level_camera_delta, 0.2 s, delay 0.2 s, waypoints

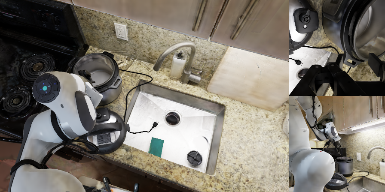R -206 674 374, 5 87 49, -19 -47 86, 44. Camera 1114, 0 89 45, 100 0 0

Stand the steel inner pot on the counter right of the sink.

R488519533501492515501
